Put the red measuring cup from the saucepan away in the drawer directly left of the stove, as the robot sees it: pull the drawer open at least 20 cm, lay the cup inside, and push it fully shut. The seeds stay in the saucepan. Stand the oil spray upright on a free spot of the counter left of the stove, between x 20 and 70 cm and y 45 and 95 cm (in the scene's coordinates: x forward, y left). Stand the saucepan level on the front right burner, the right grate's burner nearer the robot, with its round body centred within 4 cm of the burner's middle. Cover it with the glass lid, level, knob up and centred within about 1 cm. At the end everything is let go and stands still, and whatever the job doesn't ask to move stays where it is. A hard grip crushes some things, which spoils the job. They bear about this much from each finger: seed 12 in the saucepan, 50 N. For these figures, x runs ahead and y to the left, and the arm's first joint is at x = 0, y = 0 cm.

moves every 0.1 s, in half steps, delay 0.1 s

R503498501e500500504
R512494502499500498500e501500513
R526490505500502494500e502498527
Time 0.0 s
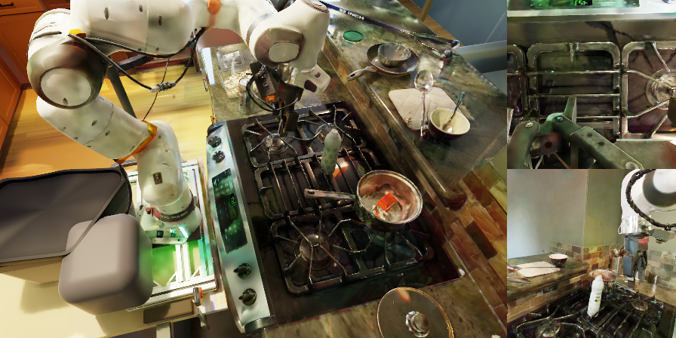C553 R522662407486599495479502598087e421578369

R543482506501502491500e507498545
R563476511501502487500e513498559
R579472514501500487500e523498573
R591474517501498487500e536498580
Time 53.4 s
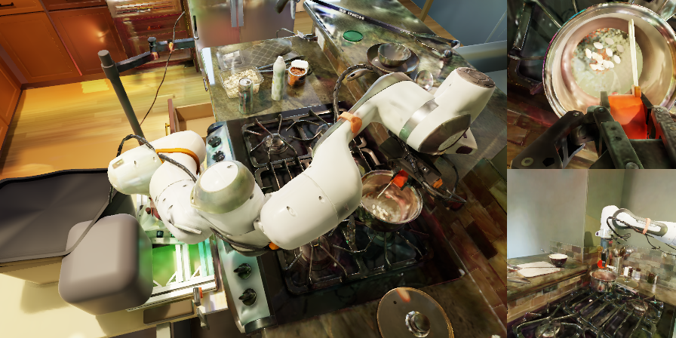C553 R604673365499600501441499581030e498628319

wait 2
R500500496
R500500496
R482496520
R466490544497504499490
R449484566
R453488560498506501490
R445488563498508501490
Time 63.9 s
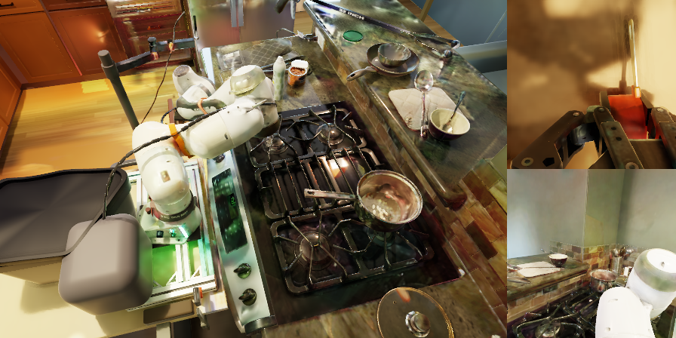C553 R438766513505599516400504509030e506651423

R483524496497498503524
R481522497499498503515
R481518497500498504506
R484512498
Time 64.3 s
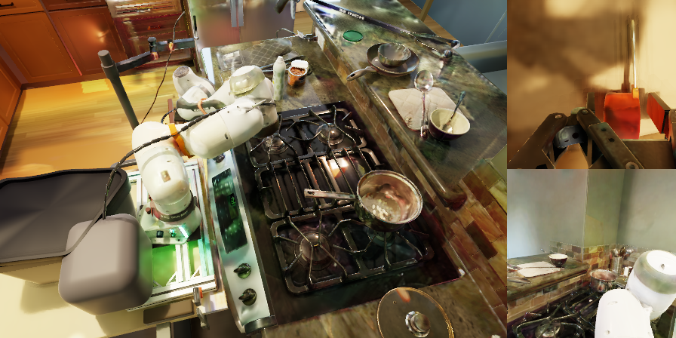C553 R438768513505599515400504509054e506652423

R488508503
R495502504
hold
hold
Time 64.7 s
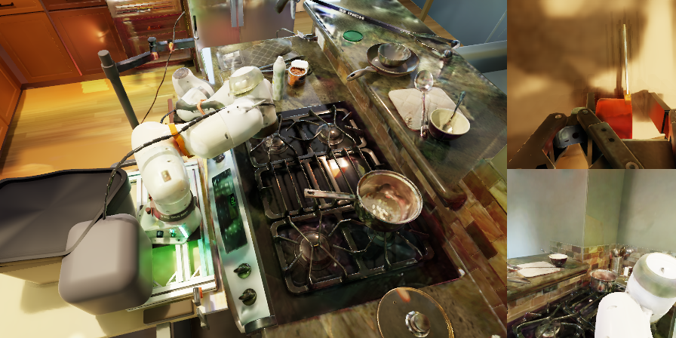C553 R436769513503599515400502508054e505653424

hold
hold
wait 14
R497452503501504502500
R496404510501510504500
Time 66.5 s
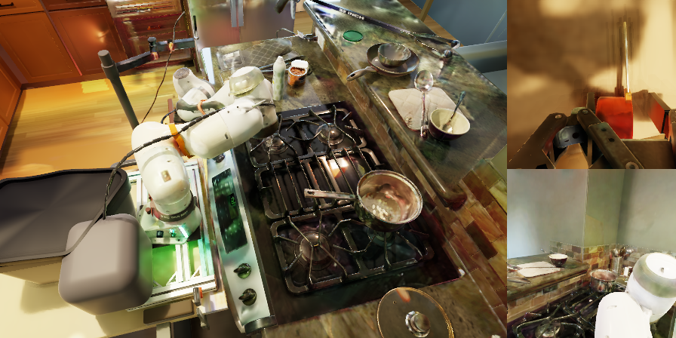C553 R436769513503599515400502508054e505653423

R491376516502524510487
R494368513501538513487
R497382508499548513479
R494398502498552516489
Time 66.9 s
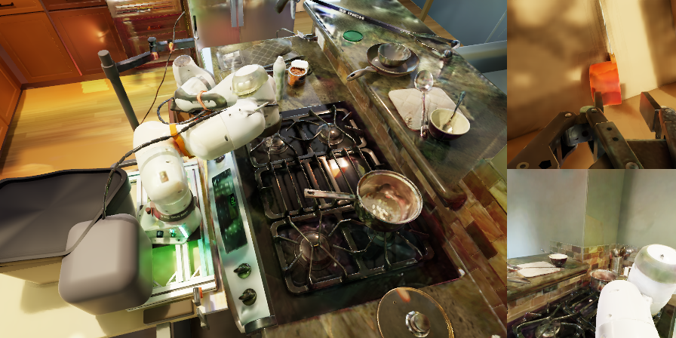C553 R434753518497598519402493518040e507649420

R487414499497554519479
R480424497493554520489
R465434493492554523480
R452438493488554524489
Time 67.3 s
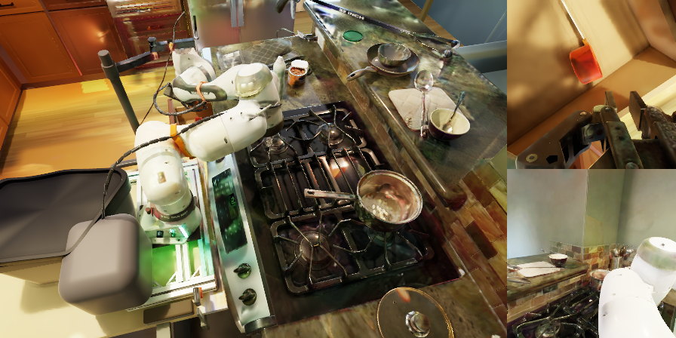C553 R431741520491597522410483540019e509645417

R435446489487552527488
R422454488486550529500
R408464485482548531500
R397472485481546533500
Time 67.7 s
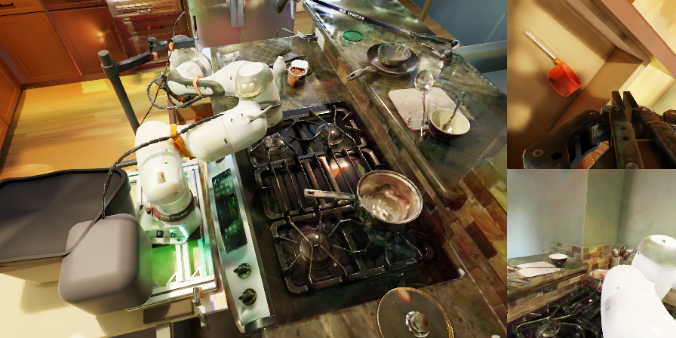C553 R423733519484596521424474560007e509645417

R409482489483536528500
R408486490483534528500
R405488489481534529500e481520529
R407488488481532529500e480516530
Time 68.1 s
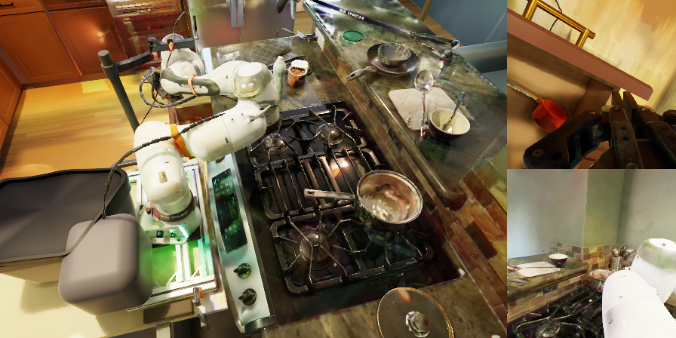C553 R410731516475595519438469573007e507646420

R403494485480532525494
R401502484477532524494
R401506484477532522500
R414532478475528512500
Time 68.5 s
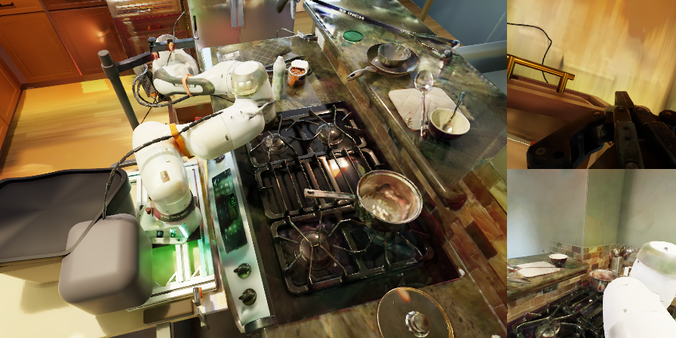C553 R395729513466593516454469583001e504648425

R430554476472526500500e449502555
R443570476472522494500e439498559
R467582481474516483500
R490586485478512472500
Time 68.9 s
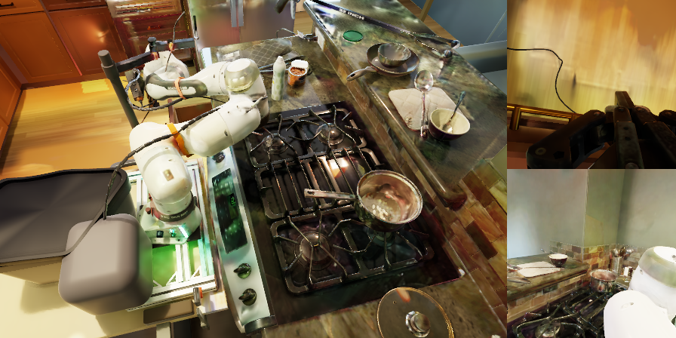C553 R387737508467594509460477588001e499650430

R511582489480510467500
R523582488483508462500
R528582489483508457500
R528576489484506459500
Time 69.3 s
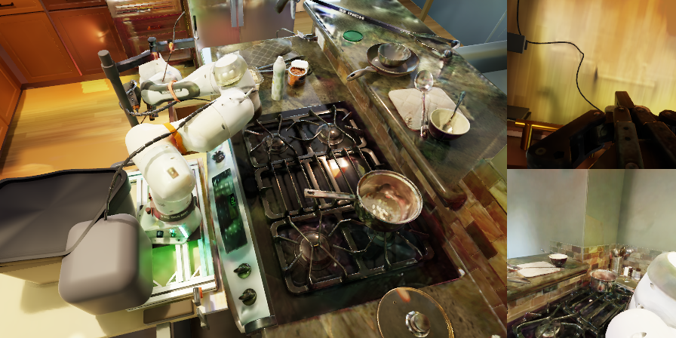C553 R386751504479598501458490590001e492651436

R534570493486506458500
R542564496488508460500
R550542506494508468500
R555520513499508477500
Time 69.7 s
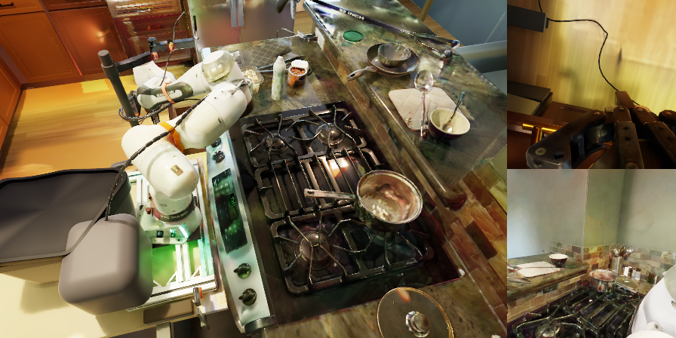C553 R390762501495600495458502591001e485650441

R563504518505506481500
R572496519509504484500
R587494517513502484500
R602492517517502484500
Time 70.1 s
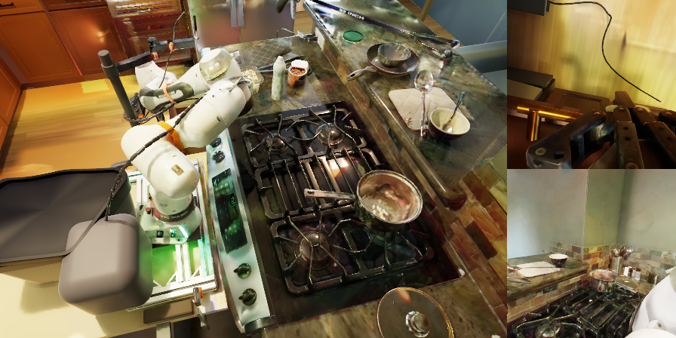C553 R398764504501600498458502591001e486649440

R618490522522500485500
R604490517518502486500
R607490515517502484500
R607490515518500480500
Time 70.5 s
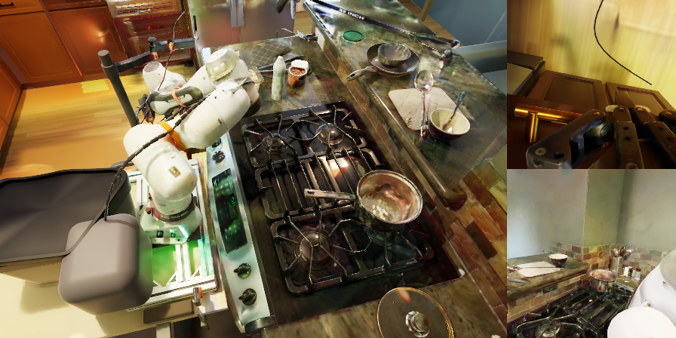C553 R409764507504600507457496590001e490646437

R610490516519500477500
R591490511516500481500
R596490509514502477500
R601488511516502474500
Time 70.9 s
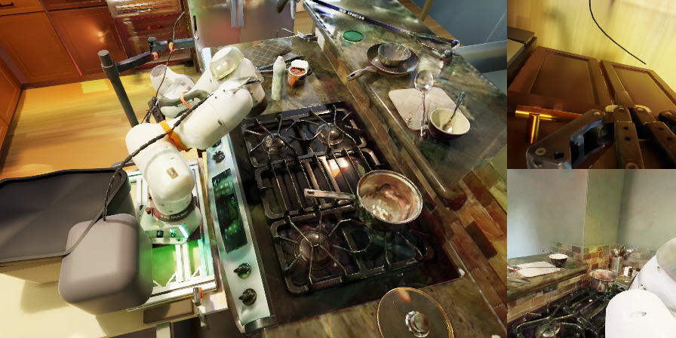C553 R421764510510598515453491588001e494642433

R611488514518500469500
R595488511513502473500
R596488509513504473500e503462486
R592488509511504474500e501466487
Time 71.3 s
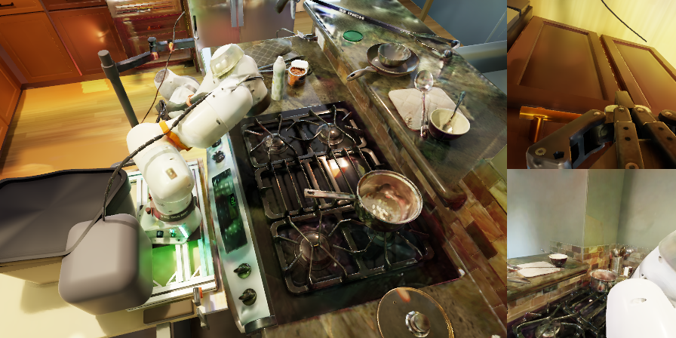C553 R432764512519596522450490586001e496639431

R588488510511504474500
R576488506510506477500
R569486507508506477500
R562486505507506480500
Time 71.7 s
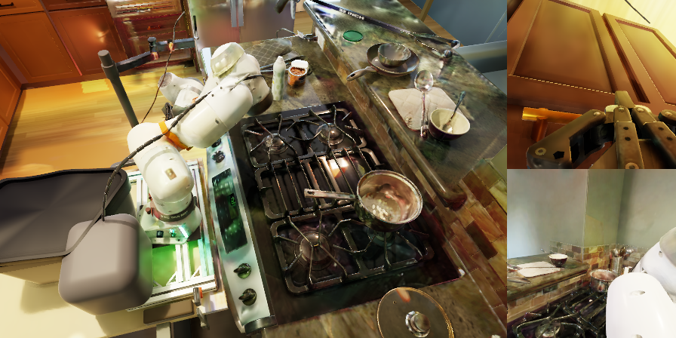C553 R441765513525593527447490584001e496637429

R558486505506506483500
R548486502505508485500
R546486503505508485500
R545486504505508485500
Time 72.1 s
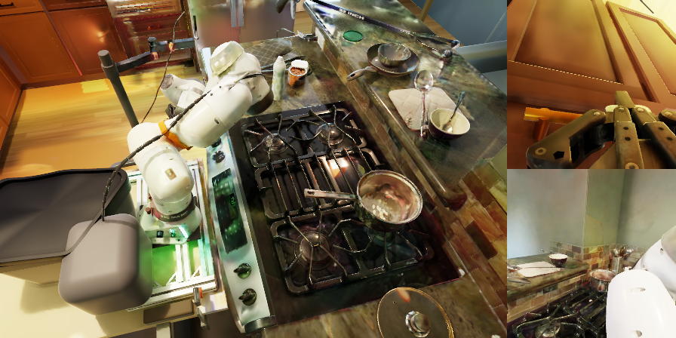C553 R445765514529591529446491584001e496635429

R546486503505508485500
R549486504505510485500
R549486504505510485500
R543486504503510486500
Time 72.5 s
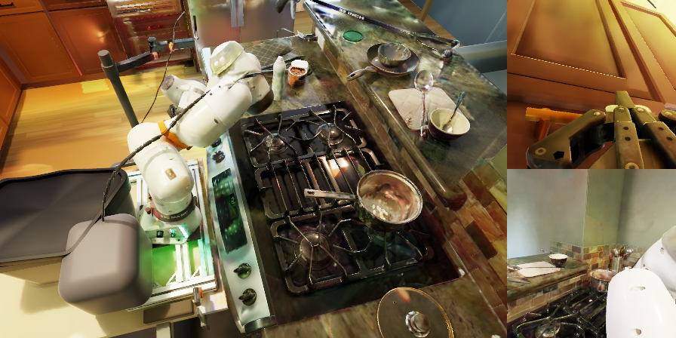C553 R448765514531590530446491584001e496635429

R538486504504508488500
R532486504504508490500
R529486503504508490500
R527486504503508490500
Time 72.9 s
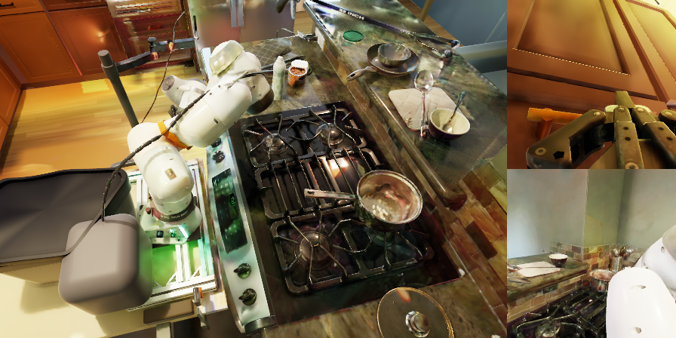C553 R449765514532590530446492584001e496635429

R527486504503508490500
R525486503503508492500
R519486503503506492500
R510490503
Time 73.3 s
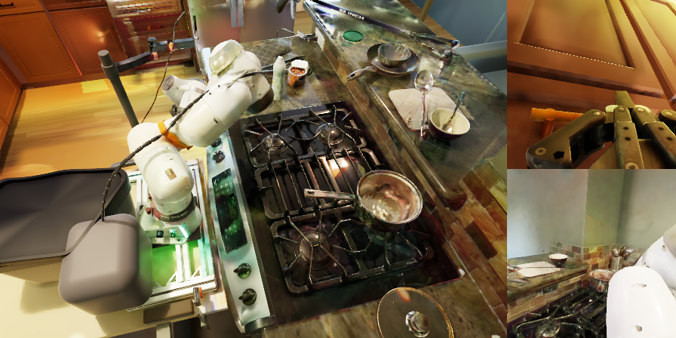C553 R451764514535589529448492585001e496634429

R508490503
R509492505
R509492505
R509492505
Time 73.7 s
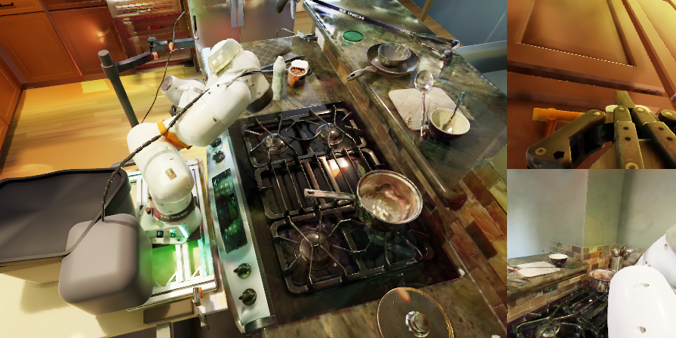C553 R451764514536588529449493586001e496633429

R509494507
R509494507
R509494507
R509494507
R509494507
R494494502
R478496500
R449488492502498506500
R421482486501494514500
R418486483500494517500
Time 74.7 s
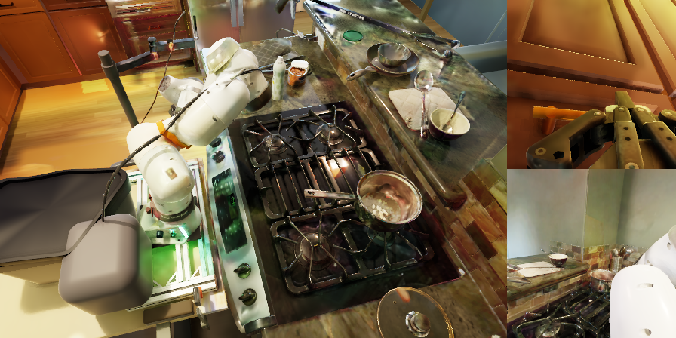C553 R450762514538587530449492586001e495632429

R415474476502488532500
R418462473504482543500
R426444471507476555500
R436430470511472560500
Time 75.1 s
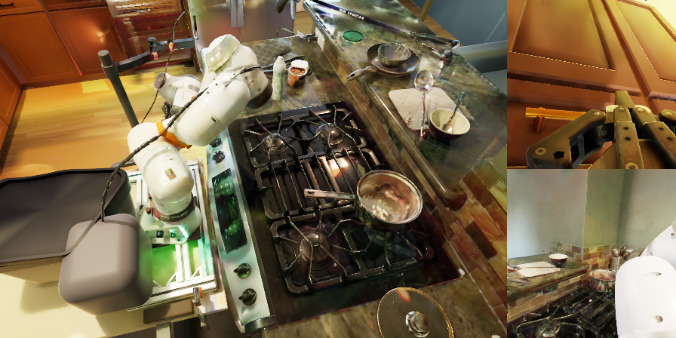C553 R442756514529589535446485583001e496629426

R446410461515468559500
R447392452516466556500
R452374435515466543500
R460360421514468531500e543448356
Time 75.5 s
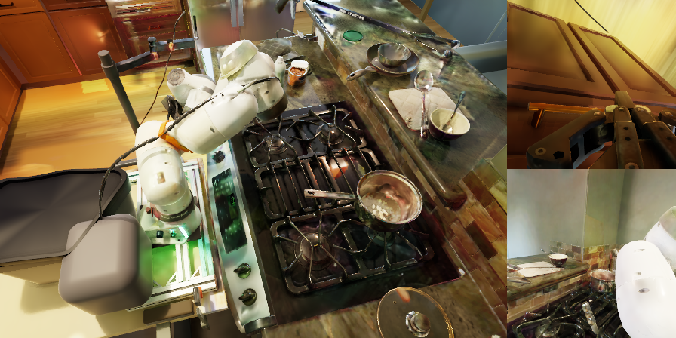C553 R439743508500590544443464574001e506623408

R481358409507472517500e512418353
R497360400499474507500
R526370399490476502514
R549378403485478495509
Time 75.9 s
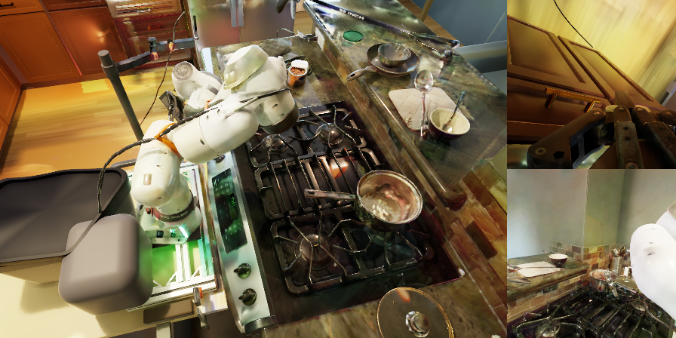C553 R441725493492590542437463568004e508613387

R561396420483480496517
R562412439486484497509
R559422455487486499509
R537432479494488502500
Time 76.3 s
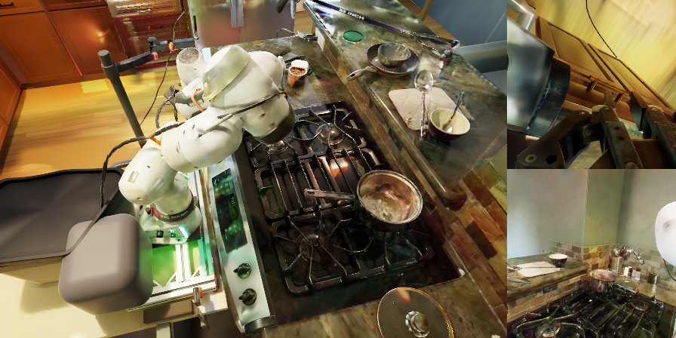C553 R451716480496595530431476568022e503602369

R538428487493488505512
R541422490490488508512
R551414488487486510509
R542416503494488513500
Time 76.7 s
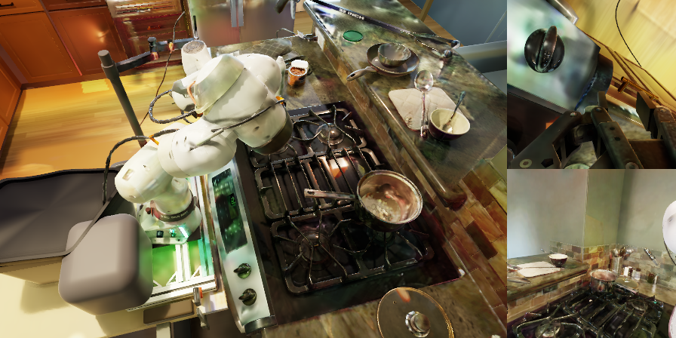C553 R461712471501599515428490569034e501601360

R547414505493488516510
R552414501488486518510
R551414503486486519507
R555412504480484521500
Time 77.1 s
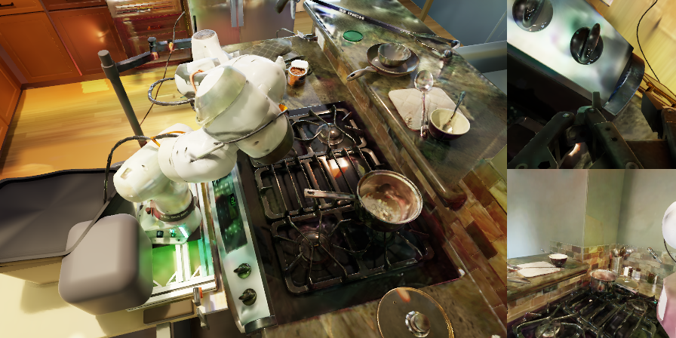C553 R468708465500600503426498568044e501603356

R557414503475484525500
R554418506471480529500
R548422513468480532500
R542432520467478537500
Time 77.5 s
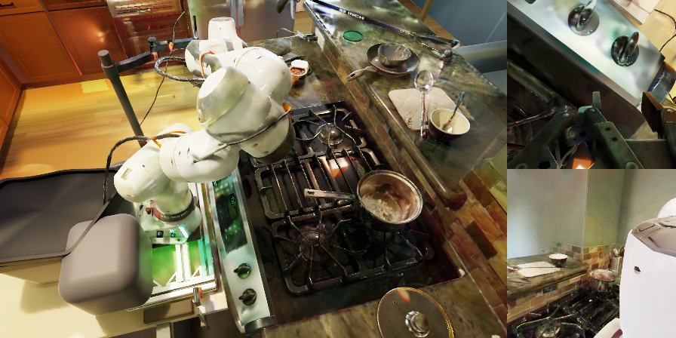C553 R478701459496598482423508563044e502604358

R541440522467478537500
R529452529480482532500
R527456530482482531500
R523458525484484530500
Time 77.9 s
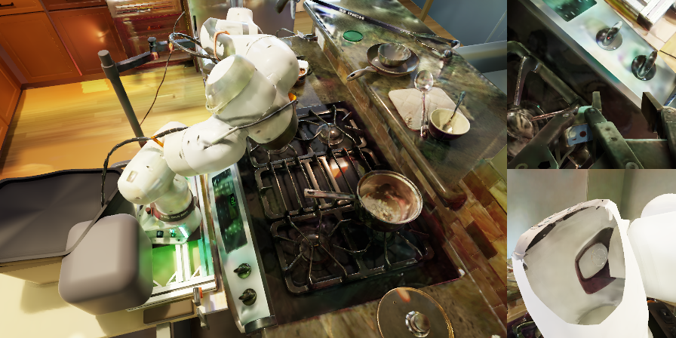C553 R483696457488592462417512555044e505605368

R524460523484484530500
R517466526491488527500
R515470526494490528500
R513472523496490527500
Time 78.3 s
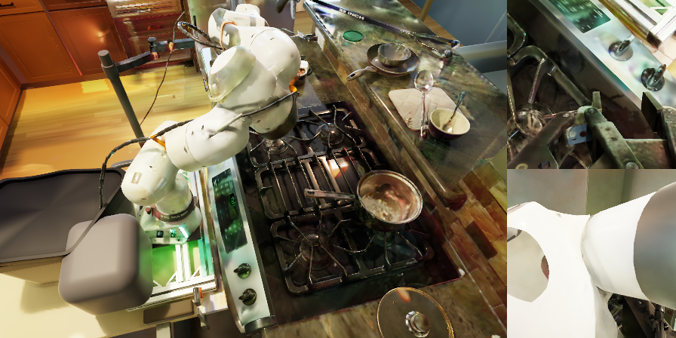C553 R487693456485586451414513549044e505605376

R514474520494488528500
R514476520492488529500
R514476520492488529500
R508480525498492527500
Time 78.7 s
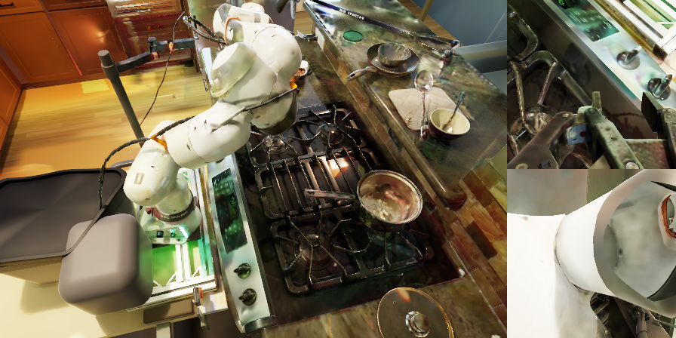C553 R489691454484580442411513544044e506606380

R502484527503494525500
R500488526505496524500
R499490524506498521500
R496492523506498521500
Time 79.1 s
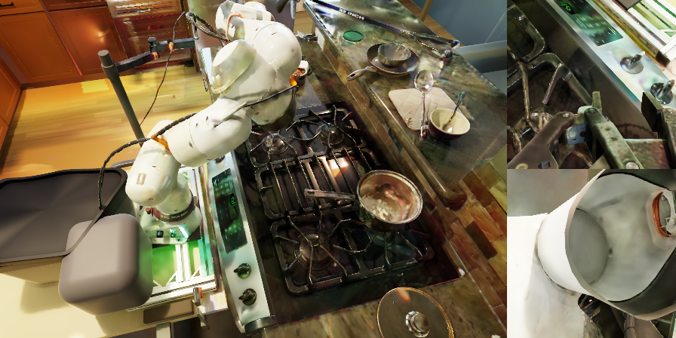C553 R490690455483578440410513542044e506607383

R496494523508498520500
R497494520507498519500
R498498516506498515500
R496502510504500509500
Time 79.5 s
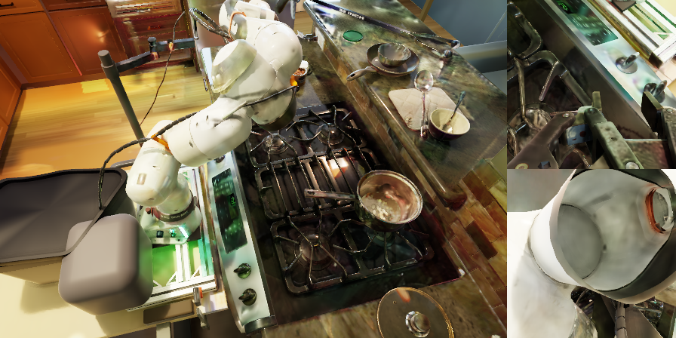C553 R491689457478578442409506541044e506607384

R494506507
R493506503
R494506502
hold
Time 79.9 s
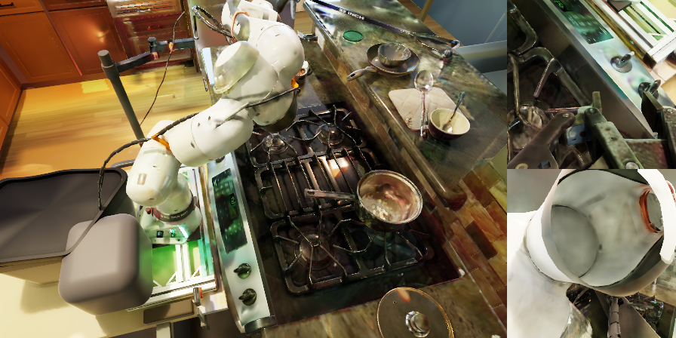C553 R490689458476578442409503541044e507608384

hold
hold
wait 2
R506498498e496494495
R514496497504504500500e490482485
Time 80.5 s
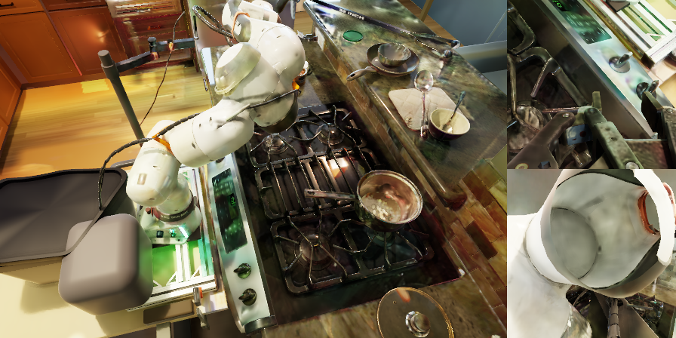C553 R490689458476578442409502541044e507609384

R526494496510506503500e478466472
R542490492517508506500e461444455
R561486484525510507500e438420443
R583484475530512505500e410396437
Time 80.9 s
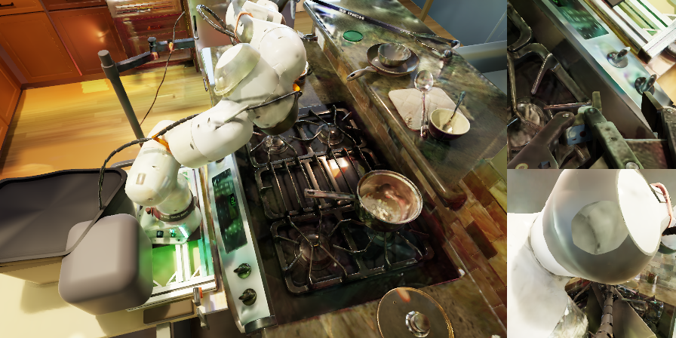C553 R492689459471580447411498545044e506607381

R602486464534512499500e384380441
R620492454536512494500e359372455
R638500441535512486500e338372477
R657508424533512476500e323378504
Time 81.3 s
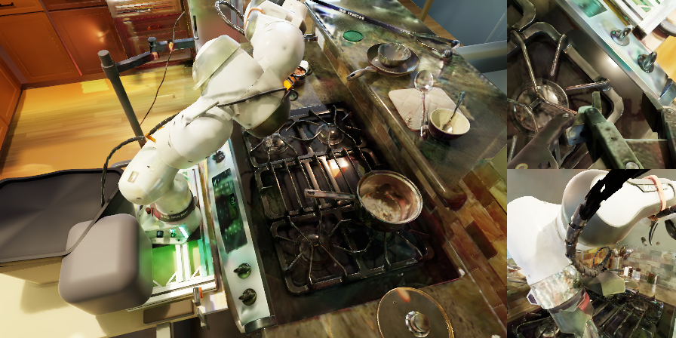C553 R507686458462587468416483552044e497597371

R675514404530512467500e316390535
R690516379524512458500e317408565
R701518351515512451500e325426596
R704516321506510444500e340448622
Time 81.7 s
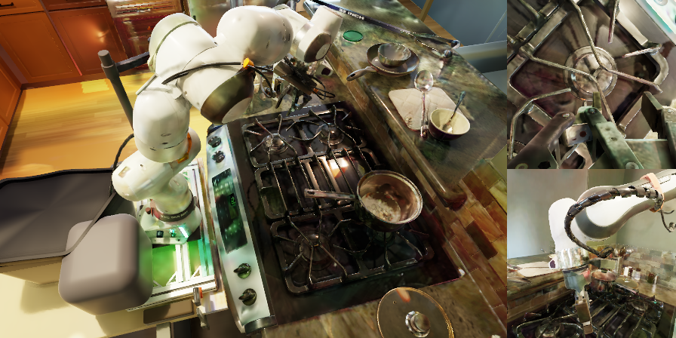C553 R538686446473596494420481557044e476583371

R696510295496510441500e361470642
R630506340488504455500e393484620
R615500325480504456500e412498630
R607502311474504457500e434512636
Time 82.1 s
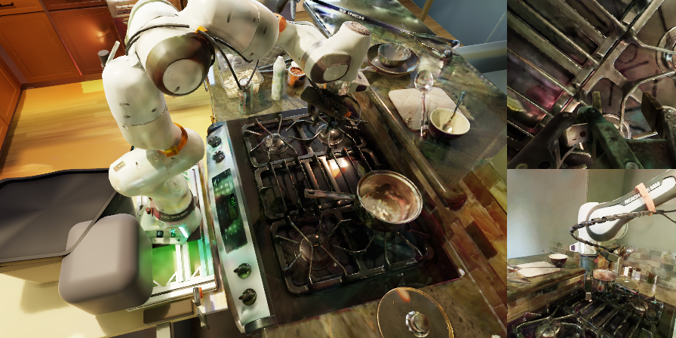C553 R564684423497600499422498562044e462579382

R608498286470504456500e450524639
R598492276467506460500e465532634
R575488289465504467500e480536622
R549492325469504476500e490536605
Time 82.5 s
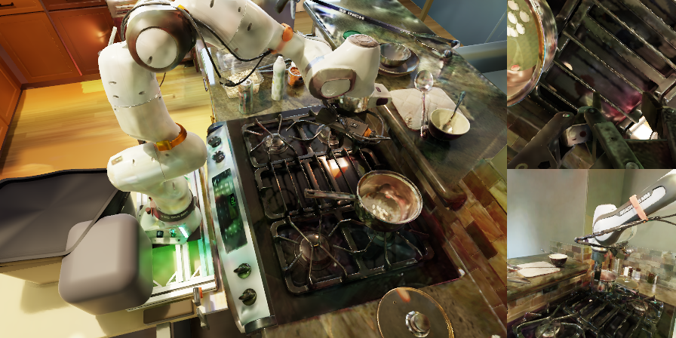C553 R580681399516598492425518564044e456580394

R525498374473502485500e494532582
R507508420480500493500e496524560
R495514450486500497500
R493520466489500500500
